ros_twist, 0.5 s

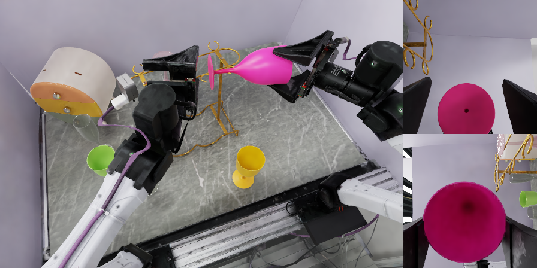R 251 -139 439, 81 58 -2, -2 0 -100, 82. L 307 36 437, 92 -38 -2, 2 -1 100, 90. Camera -85 147 833, 49 -16 -86, -32 -95 0

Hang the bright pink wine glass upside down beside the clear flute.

right_twist: {linear: {x: 0.000, y: 0.000, z: 0.000}, angular: {x: 0.00, y: 0.00, z: 0.00}}
right_gripper: {position: 0.041}
left_twist: {linear: {x: -0.026, y: -0.028, z: 0.000}, angular: {x: 0.00, y: 0.00, z: -0.09}}
left_gripper: {position: 0.092}
